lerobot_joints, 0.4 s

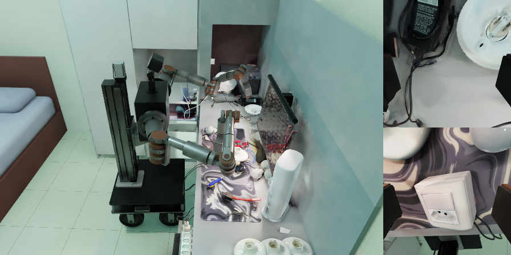R joints -6 48 29 -111 94 104 100, 475 -254 97, 4 16 -99, -31 -93 -16, 72. L joints -160 -86 133 -73 -20 133 -51, 725 329 173, 23 41 -88, 22 -90 -37, 72. Torso joints 310. Base. Camera 275 -1550 1157, 2 83 -56, 100 -2 0
{"right_j1.pos": -6.4, "right_j2.pos": 48.4, "right_j3.pos": 29.1, "right_j4.pos": -111.2, "right_j5.pos": 94.3, "right_j6.pos": 103.6, "right_j7.pos": 100.0, "right_grip.pos": 99, "left_j1.pos": -160.2, "left_j2.pos": -86.2, "left_j3.pos": 132.8, "left_j4.pos": -73.0, "left_j5.pos": -19.5, "left_j6.pos": 132.7, "left_j7.pos": -50.9, "left_grip.pos": 100, "t1.pos": 310.2, "forward.pos": 0.0, "left.pos": 0.0, "turn_left.pos": 0.0}

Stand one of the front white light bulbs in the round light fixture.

{"right_j1.pos": 11.2, "right_j2.pos": 60.6, "right_j3.pos": 9.4, "right_j4.pos": -119.1, "right_j5.pos": 84.8, "right_j6.pos": 109.8, "right_j7.pos": 117.2, "right_grip.pos": 100, "left_j1.pos": -160.2, "left_j2.pos": -86.2, "left_j3.pos": 132.8, "left_j4.pos": -73.0, "left_j5.pos": -19.5, "left_j6.pos": 132.7, "left_j7.pos": -50.9, "left_grip.pos": 100, "t1.pos": 310.2, "forward.pos": 0.0, "left.pos": 0.0, "turn_left.pos": 0.0}
